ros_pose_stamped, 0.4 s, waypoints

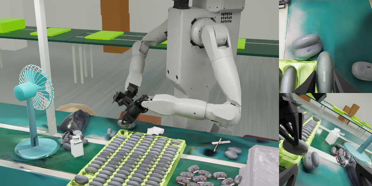R 453 -59 143, 62 78 -7, 71 -52 47, 87. L 466 69 94, 43 -54 -72, -68 -73 13, 26. Camera 964 1699 890, -32 -88 -34, -94 34 0
right_pose: {position: {x: 0.4531, y: -0.0588, z: 0.1425}, orientation: {x: -0.562, y: -0.468, z: -0.668, w: 0.135}}
right_gripper: {position: 0.0868}
left_pose: {position: {x: 0.4662, y: 0.0689, z: 0.0943}, orientation: {x: 0.873, y: -0.318, z: 0.318, w: 0.191}}
left_gripper: {position: 0.0257}

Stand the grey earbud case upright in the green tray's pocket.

right_pose: {position: {x: 0.4543, y: -0.0605, z: 0.1397}, orientation: {x: -0.562, y: -0.472, z: -0.667, w: 0.132}}
right_gripper: {position: 0.0882}
left_pose: {position: {x: 0.4593, y: 0.0767, z: 0.0826}, orientation: {x: 0.883, y: -0.333, z: 0.298, w: 0.141}}
left_gripper: {position: 0.0191}
